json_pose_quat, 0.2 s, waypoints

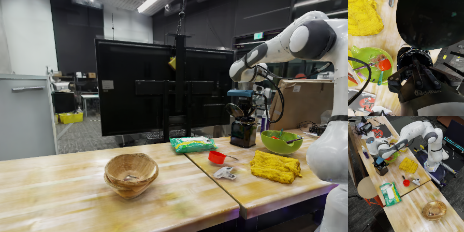R 525 -313 142, -2 2 -100, 100 9 -1, 10. Camera -55 590 352, 80 -57 -19, -58 -82 1
{"arm": {"position": [0.525, -0.313, 0.142], "rotation": [0.012, -0.673, -0.739, -0.001], "gripper": 0.010}}

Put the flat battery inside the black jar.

{"arm": {"position": [0.520, -0.312, 0.128], "rotation": [0.002, -0.672, -0.741, 0.003], "gripper": 0.000}}
